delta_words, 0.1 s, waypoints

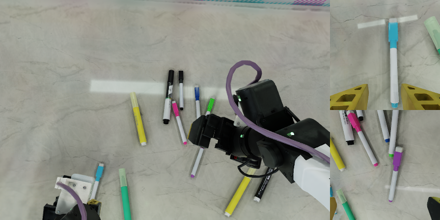R 109 661 172, -41 89 21, 87 45 -21, 93. L -175 718 54, 7 83 56, 98 5 -19, 33. Camera 755, 0 94 35, 100 0 0

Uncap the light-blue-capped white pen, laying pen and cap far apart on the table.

R up 1 away 1 tipaway 0 L right 9 down 6 away 6 tipaway 3 tipright 3 close 1
